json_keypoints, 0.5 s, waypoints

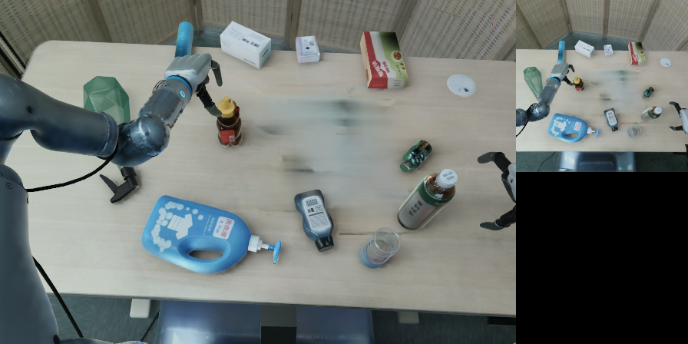R 339 -358 195, 26 62 -74, 93 6 37, 102, tips -50 64 131, -57 155 130, -60 81 85, -71 68 75, -75 71 47. L 543 145 161, 5 -50 -86, 100 9 0, 69, tips -10 79 130, 2 139 140, 8 93 80, 28 73 79, 50 83 86. Camera 13 23 848, 46 3 -89, 7 -100 0
{"right": {"points": [307.8, -432.7, 284.1, 281.9, -361.7, 172.7, 395.2, -355.0, 217.5], "thumb": [-49.6, 63.8, 131.1], "index": [-57.3, 154.6, 129.9], "middle": [-59.8, 80.9, 84.8], "ring": [-70.6, 68.2, 75.4], "little": [-74.8, 71.1, 46.7]}, "left": {"points": [537.4, 204.9, 264.4, 587.5, 149.0, 160.7, 498.7, 140.7, 160.7], "thumb": [-9.6, 78.8, 130.3], "index": [2.3, 139.2, 139.6], "middle": [7.7, 93.1, 79.7], "ring": [27.7, 73.1, 79.1], "little": [49.5, 83.3, 85.7]}}

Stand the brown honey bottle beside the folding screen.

{"left": {"points": [538.9, 187.9, 234.2, 588.8, 131.9, 130.6, 500.6, 123.6, 130.5]}}
